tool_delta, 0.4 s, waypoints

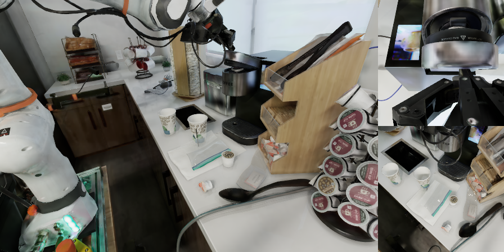R 152 100 752, 59 72 36, -51 0 86, 0. Camera 477, -5 49 87, 100 9 0

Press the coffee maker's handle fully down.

R538496503501503500501
